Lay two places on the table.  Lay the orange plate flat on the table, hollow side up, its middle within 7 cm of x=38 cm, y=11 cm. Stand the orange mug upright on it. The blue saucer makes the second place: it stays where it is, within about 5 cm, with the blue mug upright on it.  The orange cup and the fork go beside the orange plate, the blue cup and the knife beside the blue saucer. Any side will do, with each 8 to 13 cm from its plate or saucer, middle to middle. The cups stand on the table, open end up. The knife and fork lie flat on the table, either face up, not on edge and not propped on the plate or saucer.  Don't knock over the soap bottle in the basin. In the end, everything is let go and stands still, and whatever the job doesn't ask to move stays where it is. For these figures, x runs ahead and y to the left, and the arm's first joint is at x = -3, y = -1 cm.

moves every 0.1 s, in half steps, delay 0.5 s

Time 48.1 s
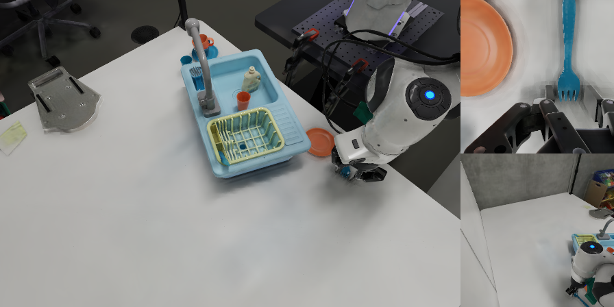C563 R583666317505600505581499441038e590502366

R501496502
R499496503
R499496503
R497496503
R498498505
R498498505
R499500507
R499500507
R498500505
R500498504
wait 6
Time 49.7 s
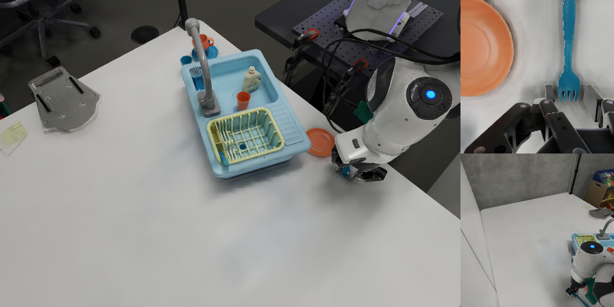C563 R582666318504600506581500441038e590501366

R499480498
R499458498
R491414504500498500500
R485376511498494501500
R473348523497488499500
R463336535497480499500
R434350559496472500526
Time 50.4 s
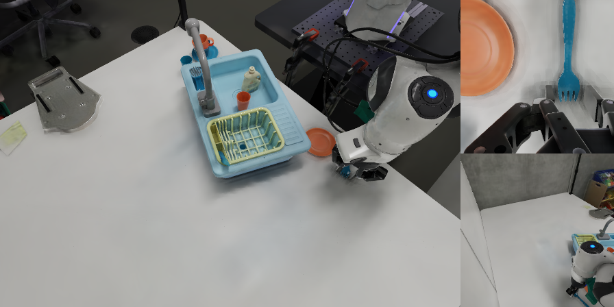C563 R582665318504600506581500441038e591499368

R409370578496464500526
R385408597496460500524
R369438606494456501515
R362466609494456502506
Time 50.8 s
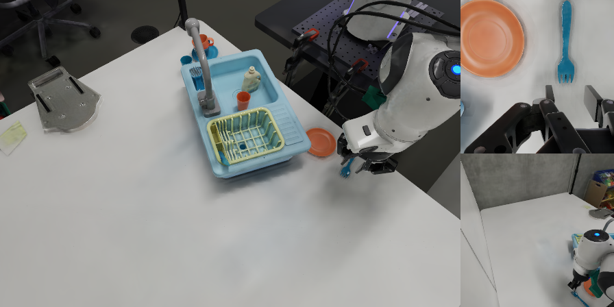C563 R579647318504600506582500443038e592488378

R357484607494454502500
R353496604494454502500
R349502600493454503500
R349510595493456505500
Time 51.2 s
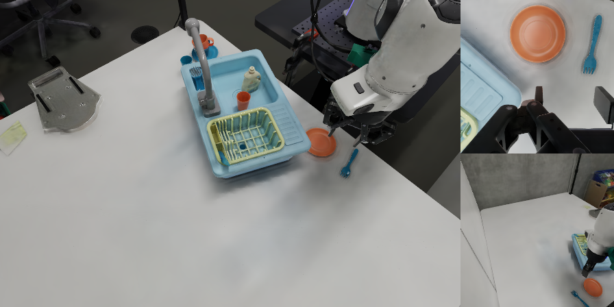C563 R561629332503600504591499459065e591476396

R349518589492458506500
R365524571492462506500
R378532556492466506500
R400536536493474505500
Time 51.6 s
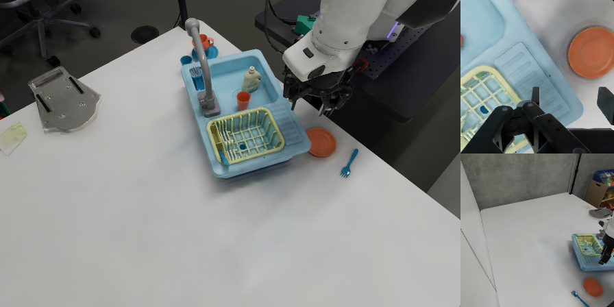C563 R543628348504600504597497476064e587474404

R415538521494478507500
R430536510496484506500
R441534504496486506500
R448530501496488506500
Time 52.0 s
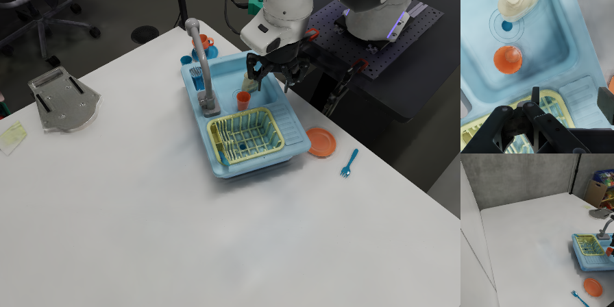C563 R524628363503600502600497492064e581475408

R452526499496490506500
R455524497496490506500
R457522497496492506500
R463520494496492506500
